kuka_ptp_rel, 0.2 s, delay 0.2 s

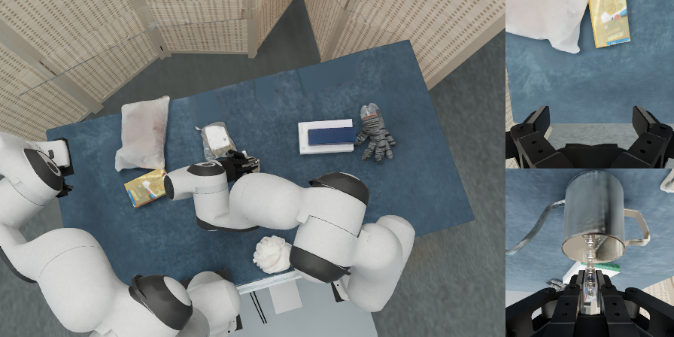R joints 48 24 3 -121 -37 103 -73, 376 -5 116, 13 -75 -65, 98 19 -3, 11. L joints 9 -4 21 -123 2 119 74, 454 514 304, 0 -1 -100, -100 -1 0, 85. Camera 164 51 1352, 16 -4 -99, -26 -97 0

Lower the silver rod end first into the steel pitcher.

R: PTP_REL {A1 -0.04, A2 0.80, A3 0.01, A4 0.40, A5 0.10, A6 0.21, A7 0.31}
R: GRIP(0.0)
